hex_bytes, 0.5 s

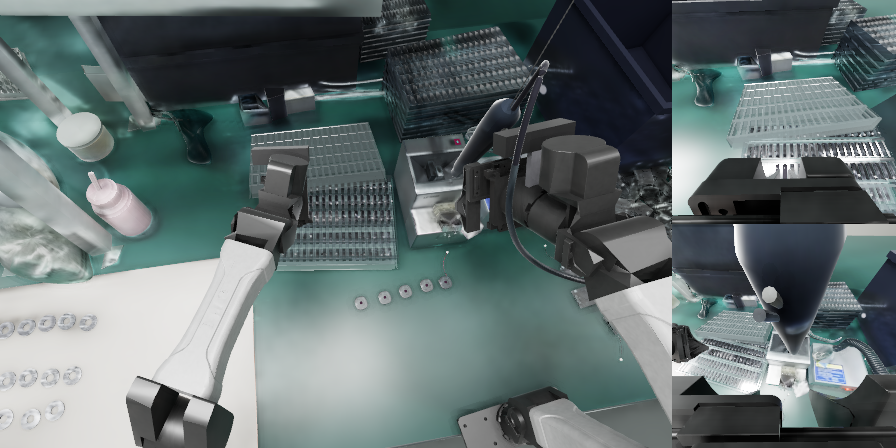R 233 542 284, -22 64 74, 96 2 27, 74. L -84 688 347, 1 70 71, 100 -3 1, 11. Camera 788, 0 91 41, 100 0 0

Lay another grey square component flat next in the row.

8008008008008008000007D47D28738157DA805D81
